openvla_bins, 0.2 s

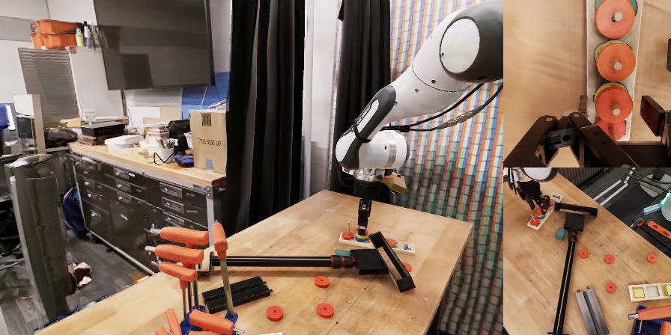R 349 193 926, 2 97 24, -40 23 -88, 50. Camera 475, -2 -97 -25

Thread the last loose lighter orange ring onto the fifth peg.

128 119 125 128 128 128 167
